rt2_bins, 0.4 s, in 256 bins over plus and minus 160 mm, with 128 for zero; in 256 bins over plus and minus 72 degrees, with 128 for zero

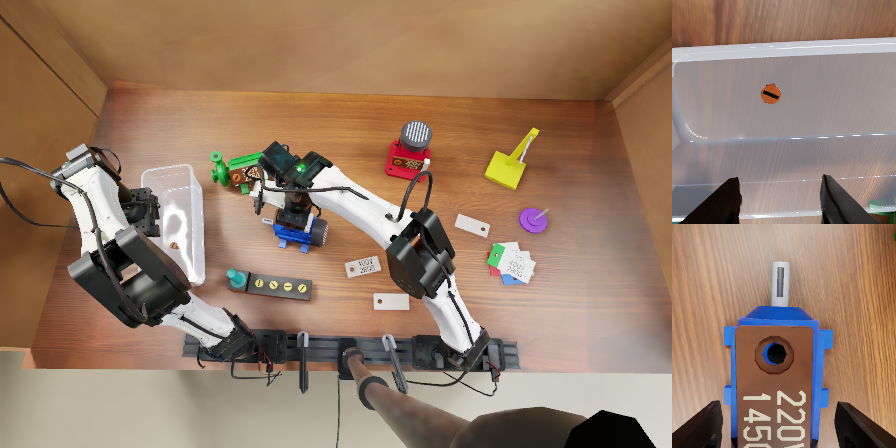R 297 151 118, 5 28 -96, 99 -16 1, 55. L 244 456 151, 0 0 -100, 98 18 0, 37. Camera -37 23 930, 36 2 -93, 4 -100 -1

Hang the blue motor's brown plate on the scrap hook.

0 128 128 128 128 128 128 109 128 128 128 128 128 128 153
